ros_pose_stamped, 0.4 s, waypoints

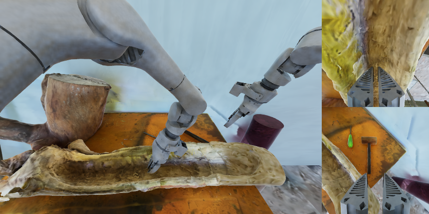R 380 -343 206, 31 17 -94, 74 -66 12, 60. L 218 69 47, -1 38 -93, -100 -8 -2, 16. Base. Camera -117 24 581, 87 -1 -50, -1 -100 1
right_pose: {position: {x: 0.3798, y: -0.3432, z: 0.2063}, orientation: {x: -0.895, y: -0.410, z: -0.176, w: 0.012}}
right_gripper: {position: 0.0597}
left_pose: {position: {x: 0.2180, y: 0.0690, z: 0.0467}, orientation: {x: -0.722, y: 0.665, z: 0.133, w: 0.138}}
left_gripper: {position: 0.0157}
base: {forward: 0.0000, left: 0.0000, turn_left: 0.000}

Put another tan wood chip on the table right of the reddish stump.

right_pose: {position: {x: 0.3797, y: -0.3433, z: 0.2064}, orientation: {x: -0.895, y: -0.410, z: -0.176, w: 0.013}}
right_gripper: {position: 0.0604}
left_pose: {position: {x: 0.2162, y: 0.0667, z: 0.0442}, orientation: {x: -0.722, y: 0.665, z: 0.133, w: 0.138}}
left_gripper: {position: 0.0162}
